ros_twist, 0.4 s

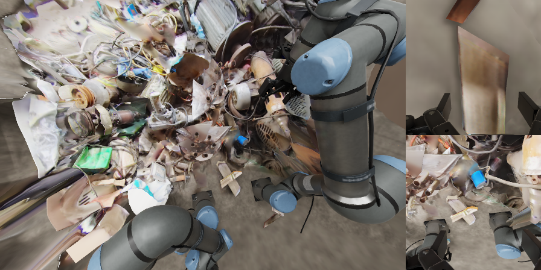R 490 -115 437, -45 6 -89, -14 -99 0, 88. L -214 235 24, 2 0 -100, 71 70 1, 80. Camera 385 222 913, 7 -10 -99, -18 -98 9

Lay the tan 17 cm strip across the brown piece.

right_twist: {linear: {x: 0.000, y: 0.000, z: 0.000}, angular: {x: 0.00, y: 0.00, z: 0.00}}
right_gripper: {position: 0.088}
left_twist: {linear: {x: -0.005, y: -0.002, z: -0.009}, angular: {x: 0.00, y: 0.01, z: -0.01}}
left_gripper: {position: 0.080}
